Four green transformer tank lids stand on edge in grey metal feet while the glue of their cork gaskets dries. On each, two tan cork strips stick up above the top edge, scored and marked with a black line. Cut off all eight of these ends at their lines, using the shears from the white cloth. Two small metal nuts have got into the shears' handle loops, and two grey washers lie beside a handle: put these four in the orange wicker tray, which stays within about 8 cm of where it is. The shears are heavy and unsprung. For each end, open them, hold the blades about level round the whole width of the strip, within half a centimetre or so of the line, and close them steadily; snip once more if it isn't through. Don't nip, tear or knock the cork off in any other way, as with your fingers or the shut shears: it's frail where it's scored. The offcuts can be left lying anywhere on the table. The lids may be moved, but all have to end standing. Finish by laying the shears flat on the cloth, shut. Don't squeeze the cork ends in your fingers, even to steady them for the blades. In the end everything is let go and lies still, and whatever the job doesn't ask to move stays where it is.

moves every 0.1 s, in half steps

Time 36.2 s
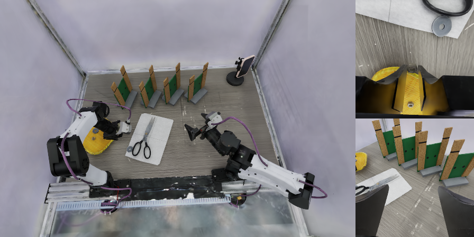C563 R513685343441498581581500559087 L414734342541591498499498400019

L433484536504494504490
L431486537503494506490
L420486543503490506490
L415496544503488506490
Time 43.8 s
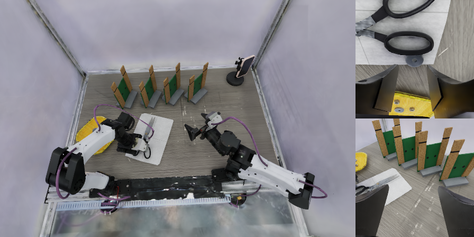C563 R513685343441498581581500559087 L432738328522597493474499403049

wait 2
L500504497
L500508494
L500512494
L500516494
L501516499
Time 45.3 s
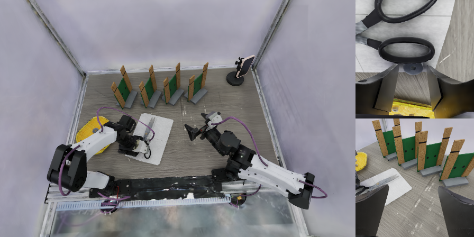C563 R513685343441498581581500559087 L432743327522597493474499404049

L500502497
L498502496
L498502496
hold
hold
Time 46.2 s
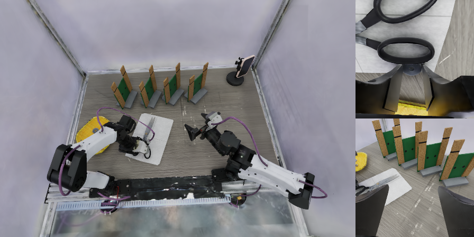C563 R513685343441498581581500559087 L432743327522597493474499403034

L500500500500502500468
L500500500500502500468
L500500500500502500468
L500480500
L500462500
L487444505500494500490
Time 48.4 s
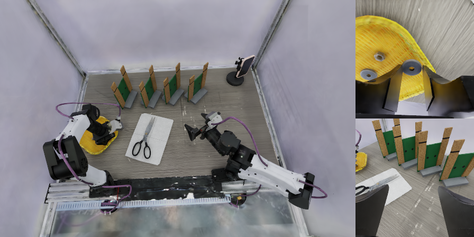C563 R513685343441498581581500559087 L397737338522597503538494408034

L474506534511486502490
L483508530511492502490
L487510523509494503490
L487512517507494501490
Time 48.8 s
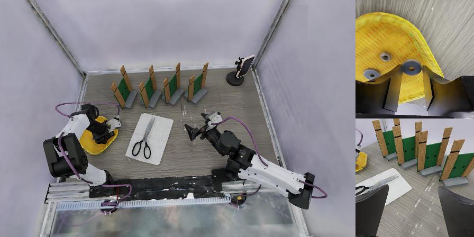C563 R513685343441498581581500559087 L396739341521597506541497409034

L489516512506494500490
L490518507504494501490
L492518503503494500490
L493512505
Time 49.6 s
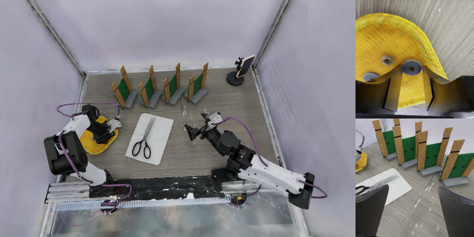C563 R513685343441498581581500559087 L395742341521597507542498409034

L494500500
hold
hold
hold
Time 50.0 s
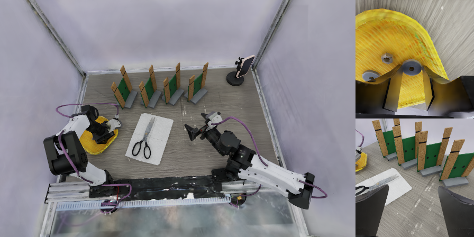C563 R513685343441498581581500559087 L394742341521597508543498410034

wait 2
L501498501501500499517
L500498500501500499517
L500500500500500500516
L503498500
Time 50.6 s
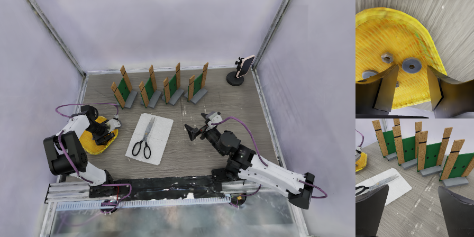C563 R513685343441498581581500559087 L394742341521597508544498410050

hold
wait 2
R477518492496504499500 L507474501504500498500
R456536486493510496500 L510450501
R437550483491512495500 L510430501506496497500
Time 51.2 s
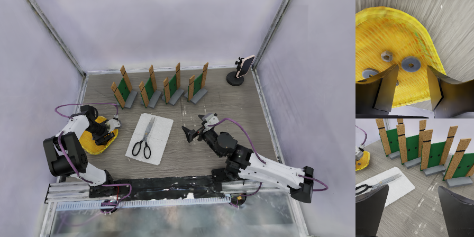C563 R508687340439501579579499561087 L394740341521597508545498410050

R436560487488520495500 L523432502510492490500
R449554496492528500500 L536442506514486485500
R453538498493532507500 L544458503515484481500
R452532493493530510500 L552470499518480478500
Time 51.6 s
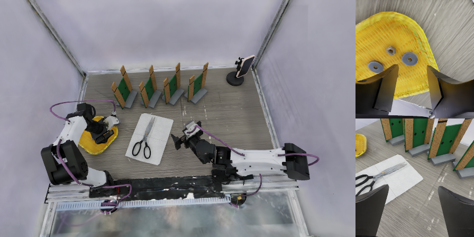C563 R497700337444512582582494557087 L398733341525596516550502413050

R447530492492530512500 L559482495517480475500
R445518492492528514500 L562490492517478475500
R437512491492528517466 L562490503520478475500
R434514488491526516466 L561490508523476475500
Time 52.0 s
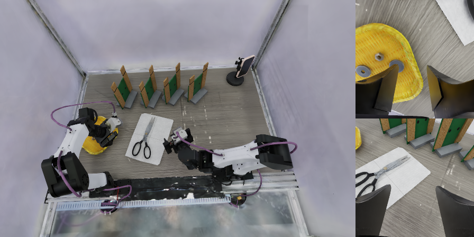C563 R487709334452516586587494550067 L406732337532591525559501419050

R436520487492526514474 L558490511523476475500
R436528487490524510500 L559490513524476474471
R437536485490524507500 L559488516524476474471
R440540485492524503500 L559488516524476474478
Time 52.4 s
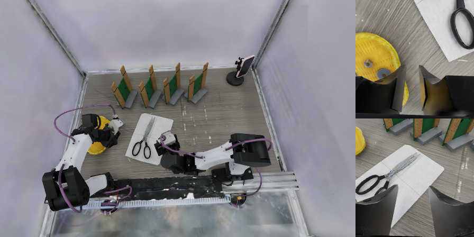C563 R475714332458520589590499543053 L414732336538585536567501426021

R443546482492524500500 L560486518524476474500
R446550482490522496500 L560484518526474472500
R453550483491522495500 L556484519527474474500
R454554485493522493500 L556484519527474474500
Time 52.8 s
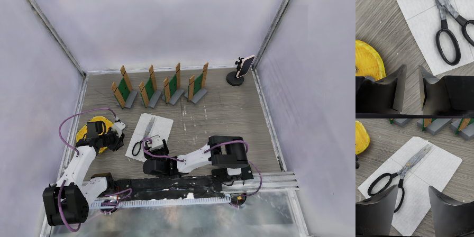C563 R463722328464525590593502536053 L422733334542577548575500434021

R456558483495522490500 L556482522527472474500
R463556484497520489500 L552482524526474475500
R475556488500518489500 L546484524525472476500
R493548493501514490500 L538484527525470479500
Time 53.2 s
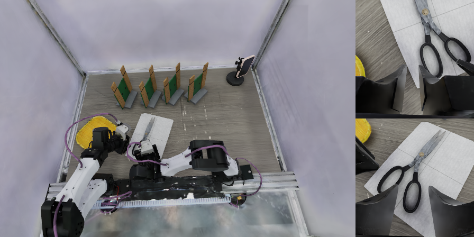C563 R453732325470531590595502530053 L431733332546568557580495440021

R500542497505512491500 L532484527523472481500
R503530500507510493500 L522482529522474485500
R504512501507508495500 L515486531518478489500
R507498504508508497500 L510492531517482494500
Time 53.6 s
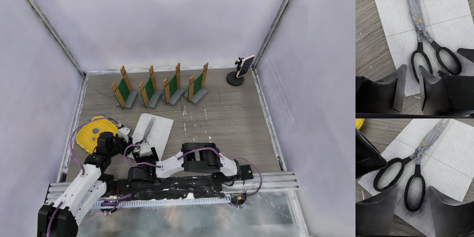C563 R452738324473533590596501528053 L436734332546562563584492446021

R510488504508506497500 L508496527515486495500
R510488504510506495500 L505498524514486497500
R510488504510506495500 L505496524514488497500
R510488504510506495500 L507496525515490498500
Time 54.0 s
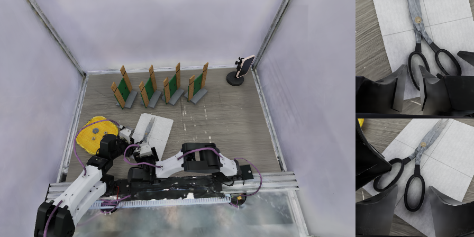C563 R452737324474533591596501527053 L438737332545561566586492449021

R509490505508504494500 L507496525515490498500
R507496504507502495500 L504492523513492498500
R507500504504502496500 L501486525513492498500
R504502501 L498482526513494498500
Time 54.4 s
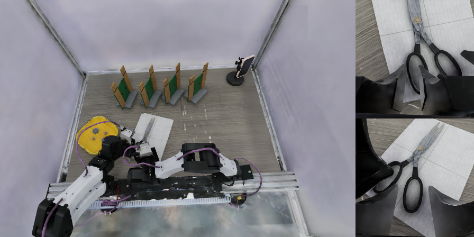C563 R453736325476530592597499525053 L439738332544559567586492450021

L498484523511494500500
L498486520511496500500
L498488520510496501500
R496498499 L498488517508496500500
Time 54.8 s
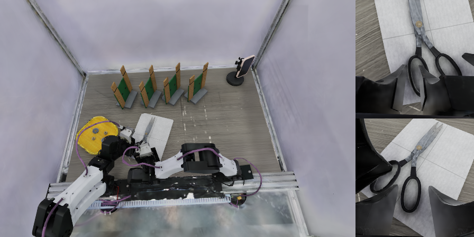C563 R454737325477530593597498525053 L438737334544558569587493451021

L499492513507498501500
L500492508
L500496503
L500500500
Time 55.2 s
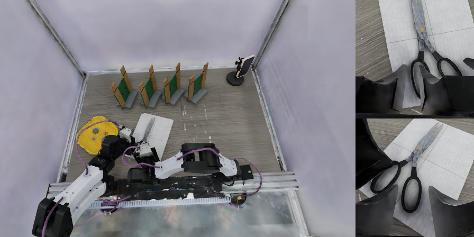C563 R454736325477530593597498525053 L438736335543556571588494452021

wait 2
R497504497 L500508500
R496508496500502503500 L499512501499504499500
R496512496 L499518501
R497518497 L500518500
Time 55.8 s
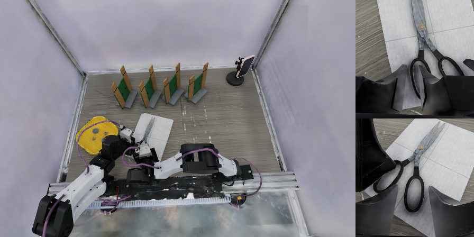C563 R452737324476530592597500525053 L438738335543557570587493452021

R503520500 L501514501
R504520501 L502510504
R503518503 L502508504
R503516503 L500508506
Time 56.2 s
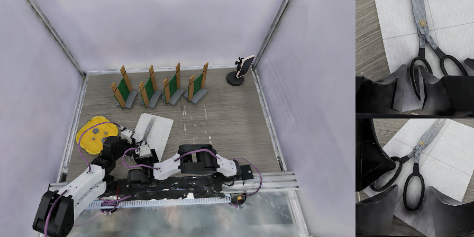C563 R453740324477530592597499525053 L438741335543557570587493452021

R503512503 L502504504
R503508503
R506506503
R506506503
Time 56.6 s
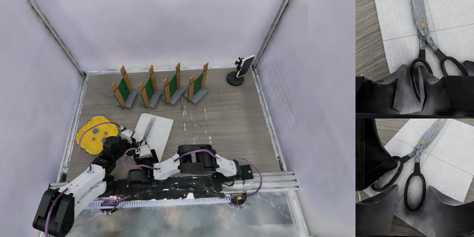C563 R452740324476530592597499525053 L438741335544556571587493451021

R506506503
R506506503
R506506503
R509506503
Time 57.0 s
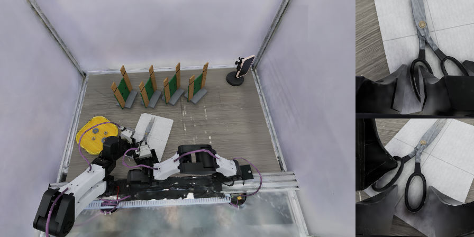C563 R452740324476530592597500525053 L438741335544555570587493450021

R509506503
R509504503
R506504503
hold
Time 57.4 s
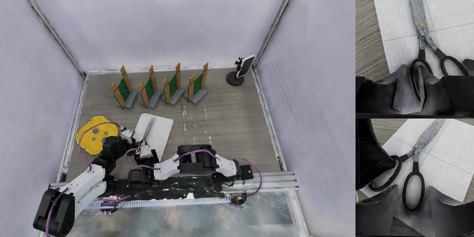C563 R453741324477530593597499525053 L438741335545555570586494450021

hold
R501500501500502497460
R500500500500502497460
R500500500500500497460
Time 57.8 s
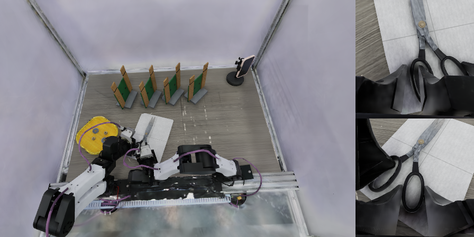C563 R453741325477529593597500524038 L438741335545555570586494450021

R500500500500500497463
R500500500500500497463
R500500500500500497463
R509496503500488497490
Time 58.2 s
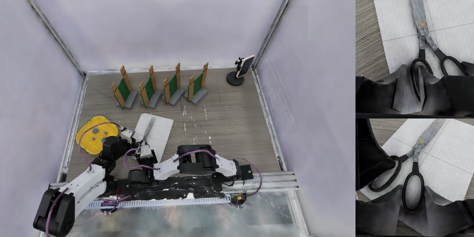C563 R453741325477529593597500524038 L438741335545555570586494450021

R519494504500478497490
R520494502500478497490
R520484499497472497490
R510474501496468499490
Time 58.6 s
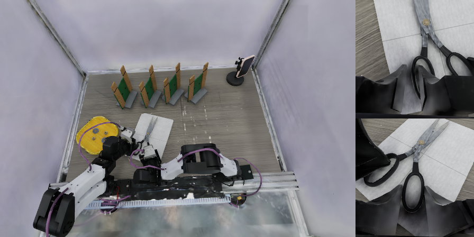C563 R457741325470527592595499531038 L438741335545555570586493450021

R510468501496468499490
R503462503496470499490
R492462503496478502490
R487466502497484506490
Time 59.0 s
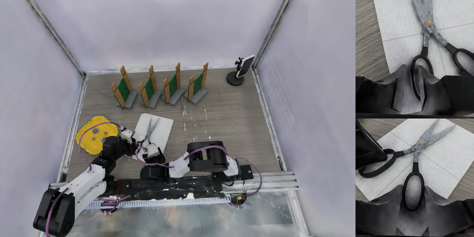C563 R460740325463530588591495540038 L438741335545555570586493450021

R486466501497488506490
R484468499497490509490
R484468499497492509490
R486468498497492509490
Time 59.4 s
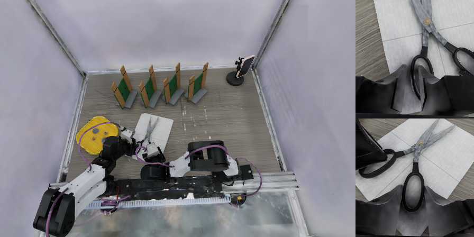C563 R460739325462531587591494542038 L438741335545555570586493450021

R486470498496492510490
R484472496498494511490
R484478496499498513490
R487482499499500513490
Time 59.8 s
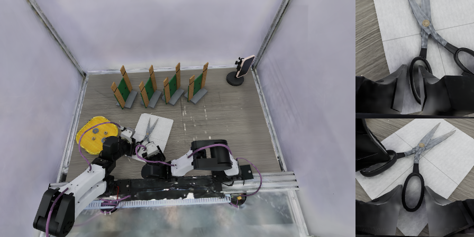C563 R459738325458532585589494546038 L438741335545555570586493450021

R489486500499502513490
R490488499499502513490
R492490500499502510490
R494492500499502507490
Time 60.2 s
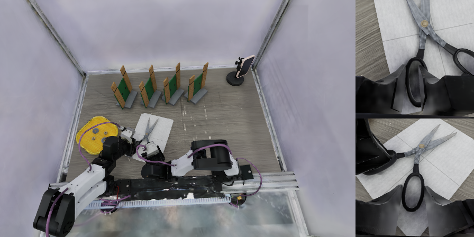C563 R459737325458531585589496546038 L438741335545555570586494450021

R496494499499502507490
R497494500
R497496500
R499496501
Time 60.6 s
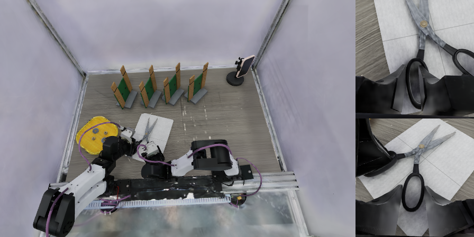C563 R458736325457530585589498546038 L438741335545555570586494450021

hold
hold
hold
hold
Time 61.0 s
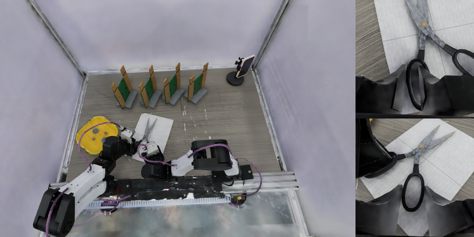C563 R458736325457530585589499545038 L438741335545555570586494450021

hold
L496500502
L492498506
L492498506
L494498503
L497498503
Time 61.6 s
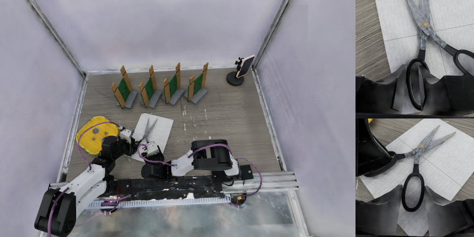C563 R458736325457530585589499545038 L438741336545555570587492451021

L497498503
L497498503
L497498503
L497498503
L497498503
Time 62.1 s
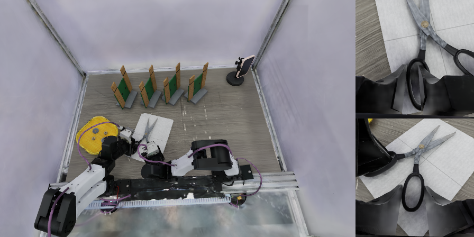C563 R458736325457530585589499545038 L438741336545555570586493450021

L497498503
L497498503
hold
hold
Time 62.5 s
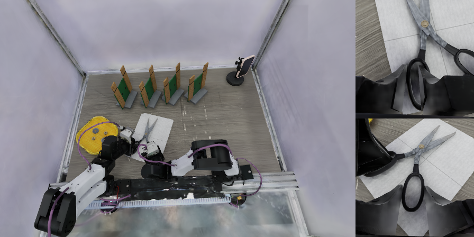C563 R458736325457530585589499545038 L438741336545556570586493450021

hold
L499498501500498500480
L500498503501498499480
L501498501501500499487
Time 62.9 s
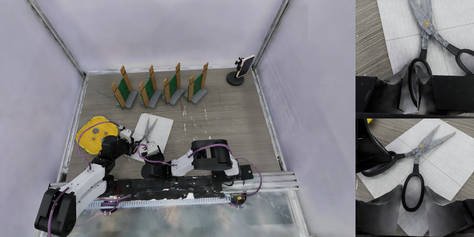C563 R458736325457530585589499545038 L437741336544556570587493451011

L503498500501500499491
L503498500501500499491
L501498501501500499491
L501492501
L501488501
R501500499501502499525 L501488501
R501500499501502499525 L501488501
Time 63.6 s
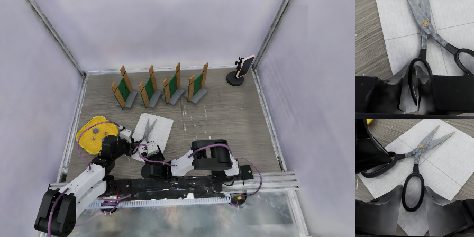C563 R458735325457529586589500545048 L437741335545556569586493450010

R503500500500502497524 L502488504
R501510496 L502488507
R500520494498496490500 L502488507
R503522494498496490500 L502488507
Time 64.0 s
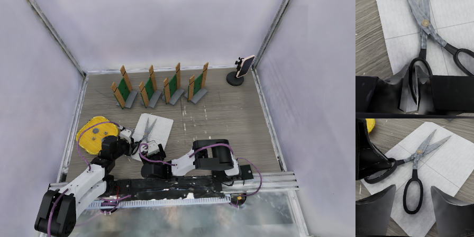C563 R458733326458527587590502543062 L437741335544557569587493450010

R501520496498496490500 L502488507
R501520496498496490500 L502488507
R501520496498496493500 L502488507
R498518496498496493500 L502488507
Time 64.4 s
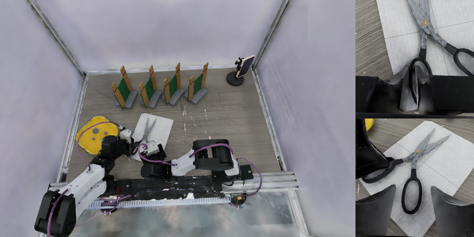C563 R458734326459528587590500543062 L437741335544557569587493451010

R498516496498496496500 L503488508
R498514496 L503488508
R497506497 L503488508
L503488508
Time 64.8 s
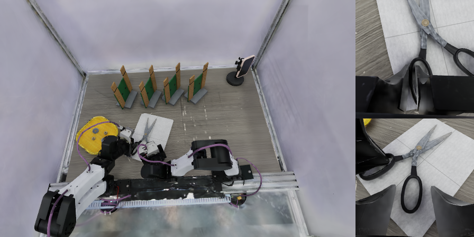C563 R458736325458530586590499544062 L437741335544558569587493451010

L503490508
L503490508
L503490508
L503490508
L503490508
L503490508
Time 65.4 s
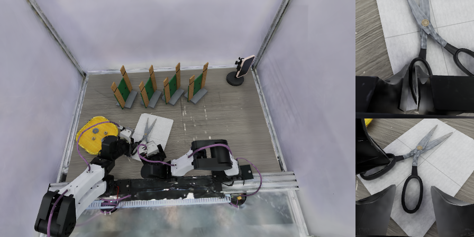C563 R458736325458530586590499545062 L437741335544558569587493451010

L503490508
L503490508
L503490508
R503510503 L503490508
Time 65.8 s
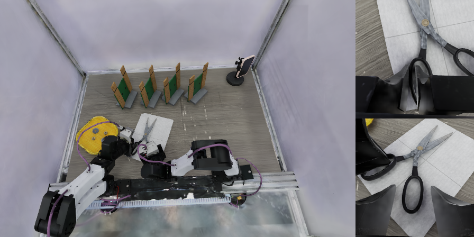C563 R458735325458529586590499545062 L437741335544558569587493451010

R500518506 L503490508
R499518510 L505484507
R499514513 L505478507
R498502514 L503472506
